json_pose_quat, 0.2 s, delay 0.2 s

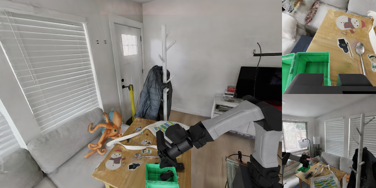R 419 208 85, 66 33 -68, 45 -89 1, 1. Camera 282 579 621, 49 -79 -36, -86 -51 -6
{"arm": {"position": [0.419, 0.208, 0.085], "rotation": [0.090, -0.891, -0.213, -0.392], "gripper": 0.001}}

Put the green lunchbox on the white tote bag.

{"arm": {"position": [0.421, 0.209, 0.093], "rotation": [0.092, -0.888, -0.207, -0.400], "gripper": 0.000}}
